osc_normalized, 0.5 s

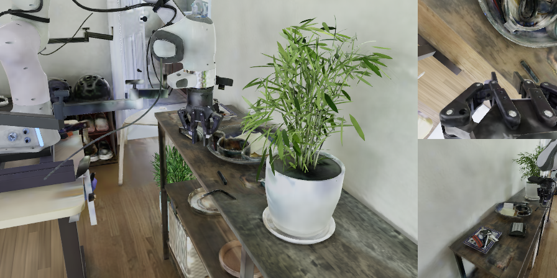R 456 -330 98, 2 2 -100, 69 -72 0, 32. Camera 120 -1325 553, 31 86 -39, 94 -34 1

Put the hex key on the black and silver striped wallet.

[-0.052, -0.380, 0.000, -0.005, 0.004, -0.267, 0.37]
